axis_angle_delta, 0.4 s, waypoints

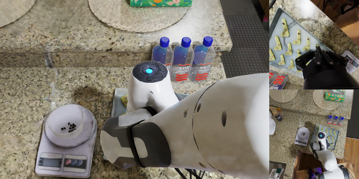R 416 8 32, -1 0 -100, -17 99 0, 5. Camera 90 180 812, 55 -24 -80, -37 -93 2

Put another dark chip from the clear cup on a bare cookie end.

position: 0.4 0.0 -0.2; rotation: 0.15 -0.83 -0.53 0.9; gripper: 0.0
